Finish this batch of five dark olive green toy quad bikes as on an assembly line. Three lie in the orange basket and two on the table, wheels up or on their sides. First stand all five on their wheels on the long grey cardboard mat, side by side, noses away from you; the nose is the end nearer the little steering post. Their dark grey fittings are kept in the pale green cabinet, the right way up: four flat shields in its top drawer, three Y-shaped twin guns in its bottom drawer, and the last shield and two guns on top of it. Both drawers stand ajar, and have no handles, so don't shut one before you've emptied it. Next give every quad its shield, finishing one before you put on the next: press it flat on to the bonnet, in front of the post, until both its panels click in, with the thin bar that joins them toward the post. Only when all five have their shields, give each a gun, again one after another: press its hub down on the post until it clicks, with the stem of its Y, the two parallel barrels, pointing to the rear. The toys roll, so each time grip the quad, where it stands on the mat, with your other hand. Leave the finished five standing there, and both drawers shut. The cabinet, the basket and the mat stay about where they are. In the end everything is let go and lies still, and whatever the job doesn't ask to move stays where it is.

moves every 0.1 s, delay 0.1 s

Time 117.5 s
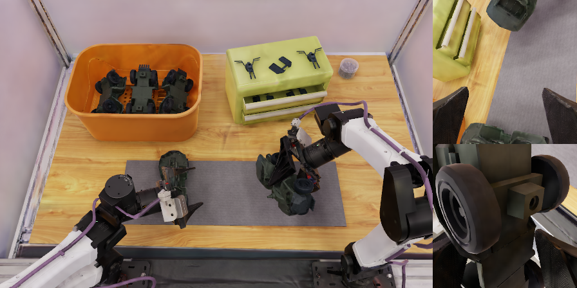C559 R534705340420556477560579485070 L491702344594514531518556419083

R465470481491500518490 L513475496513516496500
R465470482491500518490 L513470496515516496500
R463471478491499518490 L513467498516516495500
R465470479491498518490 L512469499515515495500
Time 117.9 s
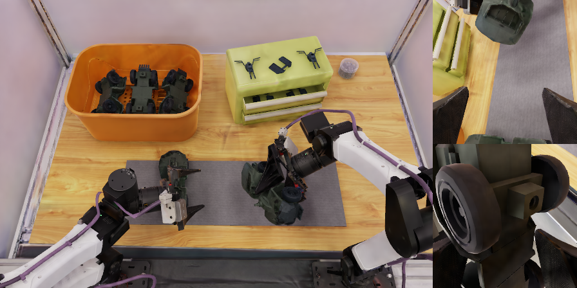C559 R526703333416547473553583481070 L493702343597514520508560421083

R476472489493499515490 L514471498516519496500
R485474497495500512490 L515472497517522497500
R491478500496499510490 L516471497519525498500
R494481497497498509490 L516472495520527498500
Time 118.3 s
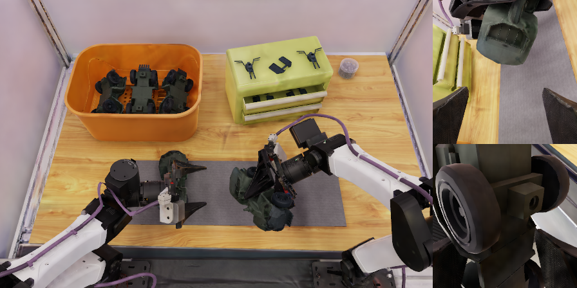C559 R521700332413542474547585478070 L496700343599514506495567426083

R496482495497497508490 L515479495516523498500
R496483494497497508490 L514485494512519498500
R497484494498497507490 L512491495508515499500
R497487496499498506490 L512492496507512499500
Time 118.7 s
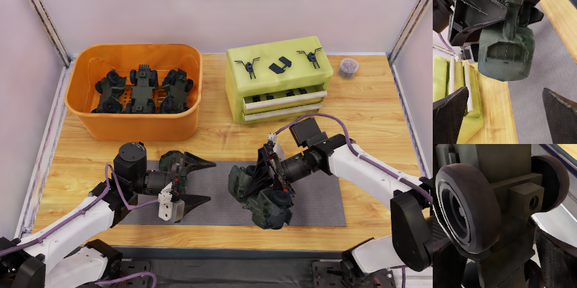C559 R520698331412538472544586476070 L500697343599515492483575436083

R499490497499498504490 L513490498506511498500
R499495499 L512491498505510498500
L510491497504508498500
L507489498503506498500
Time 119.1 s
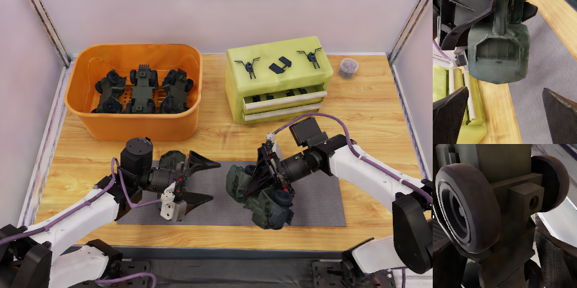C559 R520696330411534470541588476070 L502698343598516487479577440083

L506488497502506497500
L505488498501505497500
L505488498501505497500
L505488498501505497500
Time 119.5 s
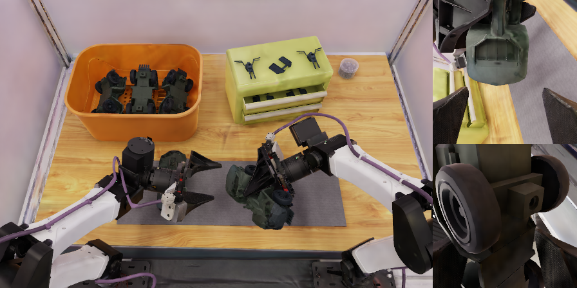C559 R520696330411534470541588476070 L502698343598516486479578441083

L504490498501504498500
L503494498501503498500
L501498498
hold
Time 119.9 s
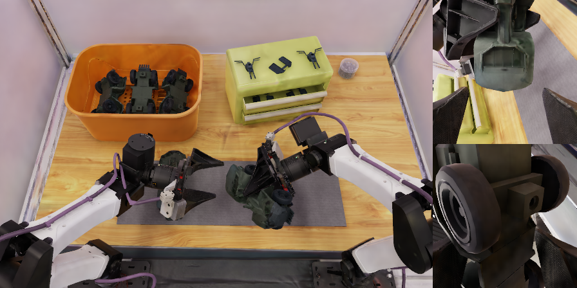C559 R520695331411534470541588476070 L503695343597514483478579443083

hold
hold
hold
hold
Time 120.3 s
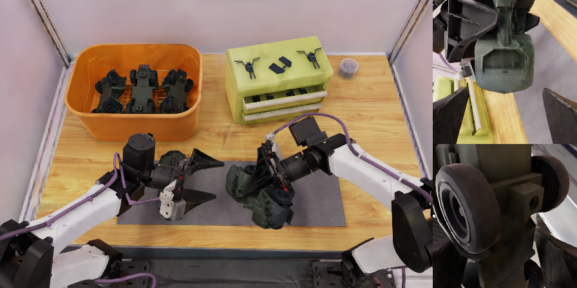C559 R520696331411534470541588475070 L503695343597514482478579443083

hold
hold
L500502500
L505501502500499500500
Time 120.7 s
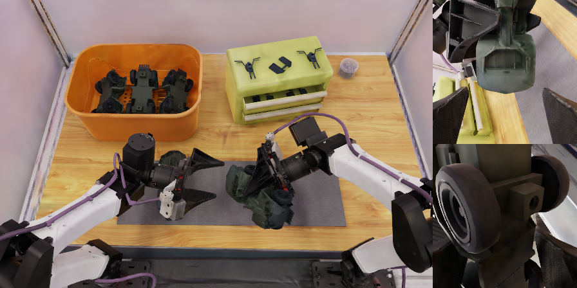C559 R520696330411534470541588476070 L503694343597514482479580444083

L510500504502499499500
L513499505502498499500
L511499507502496499500
L508500506500496500500
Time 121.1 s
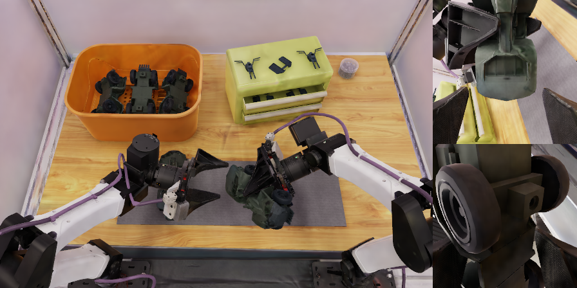C559 R520696331411534470541588476070 L507694342597513480478581446083

L506502505499497501500
L506506503497498502500
L506507502497498502500
L506506502497498502500
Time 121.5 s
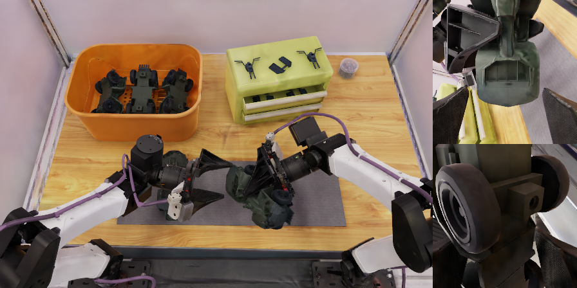C559 R520696331411534470542588476070 L509695342597513480478581446083

L504503504
L502502505499497501500
L501501505499497501500
L501500505
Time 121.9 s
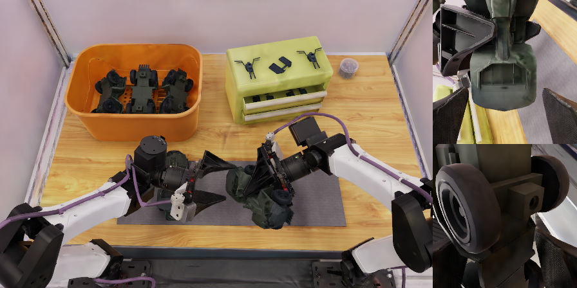C559 R520696331411534470542588476070 L509696342597513479477581446083

L501500504
L500500504
L500500504
L500499503
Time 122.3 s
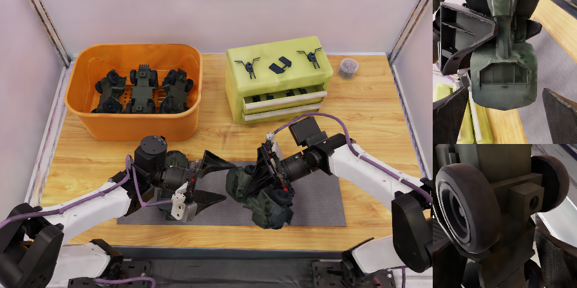C559 R520696331411534470542588476070 L509696342597514480477580445083

L500499502
hold
hold
hold
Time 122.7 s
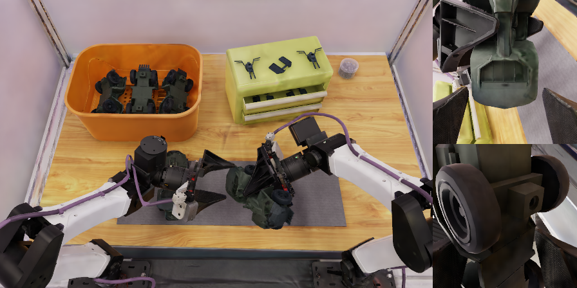C559 R520696331411534470542588476070 L509696343597514482478580444083

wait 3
L504497502501500498500
L508497504
L508497504
L509499503501500498500
L508499503
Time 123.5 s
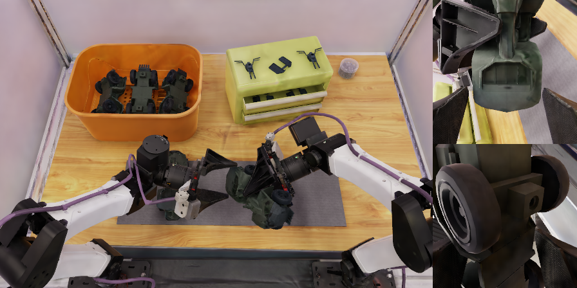C559 R520696331411534470542588476070 L511697343597514481478579443083

L508499503502500497500
L507501502502501498500
L507502502501501499500
L507503501
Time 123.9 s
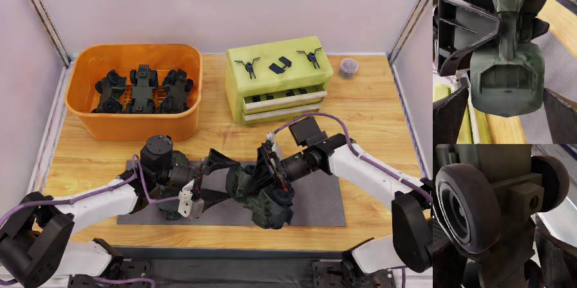C559 R520696331411534470542588476070 L513698344597513480478579443083

L506502500500501500500
L504501500
L502499501
hold
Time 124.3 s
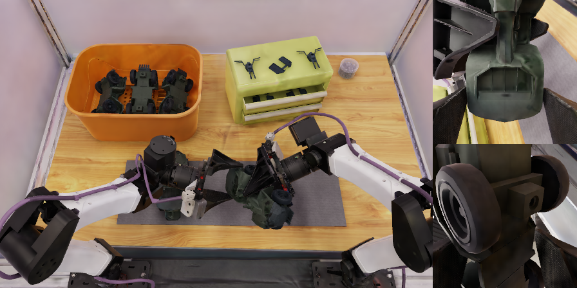C559 R520696331411534470542588476070 L514698344597513479477579443083

hold
hold
hold
hold
hold
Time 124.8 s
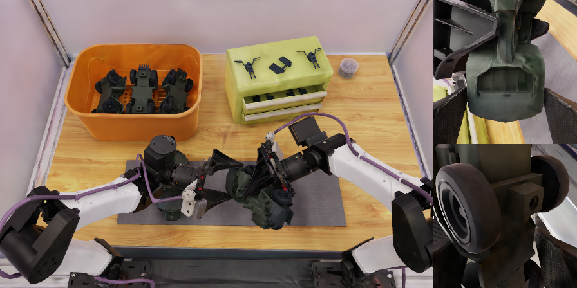C559 R520696331411534470542588476070 L515699344597513480477579443083

L500499500501500499478
L500499500500500499478
L500499500501500499483
L500499500501500499484
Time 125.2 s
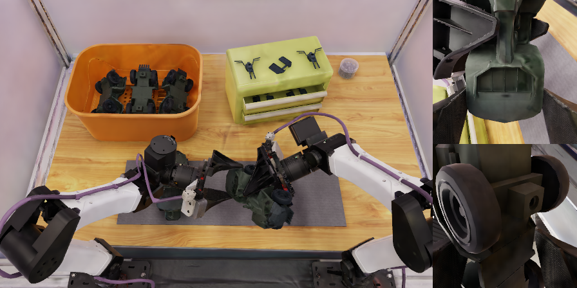C559 R520696331411534470542588476070 L515699344597513479477579443078

L500499500501500499484
L500499500501500499484
hold
hold
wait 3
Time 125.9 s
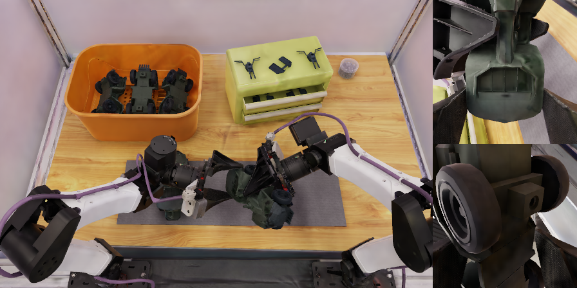C559 R520696331411534470542588476070 L515699344597513479477579443078

hold
hold
hold
hold
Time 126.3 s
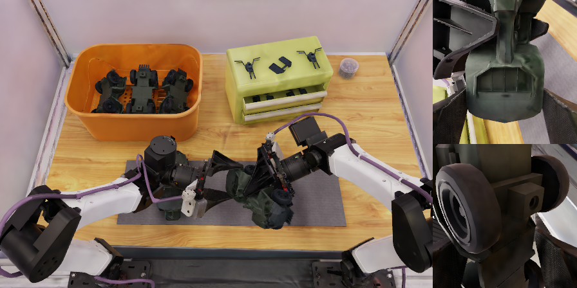C559 R520696331411534470542587476070 L515699344597513479477579443078

hold
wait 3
R500499500501500500516
R500499500501500500516
R500499500501500500515
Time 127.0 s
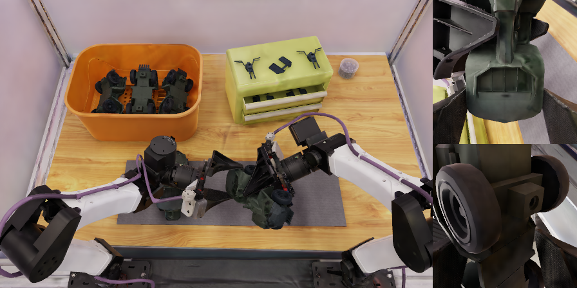C559 R519696331411534470542588476082 L515698344597512480479580444078

L499502499
L499504498
L499504497
L499503497
L499503498
L499503498
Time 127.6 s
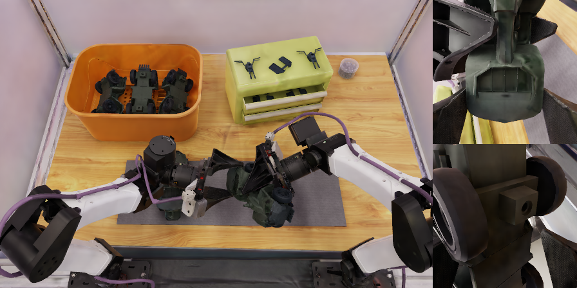C559 R519696331411534470542588476084 L515698345597512480479581445078

R512497508 L499503498
R524494517 L499501498
R526494519
R532495520
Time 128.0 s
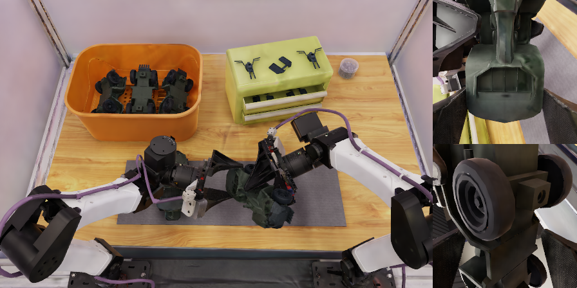C559 R523694337410536473542589480084 L515699344597513480478579443078

R535495513496499499500 L500498499
R529493508496498500500
R531492512501500497500
R532491512504500494500
